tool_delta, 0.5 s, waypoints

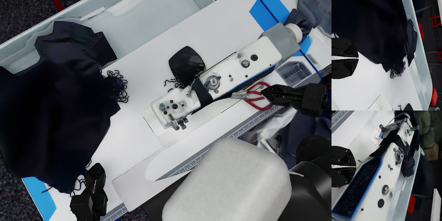R 310 778 198, -78 55 29, 38 4 93, 0. L -228 877 -30, -7 59 80, 100 5 5, 0. Camera 991, 0 98 18, 100 0 0

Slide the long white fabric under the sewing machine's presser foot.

R449460559494504506500 L465536497494491501501
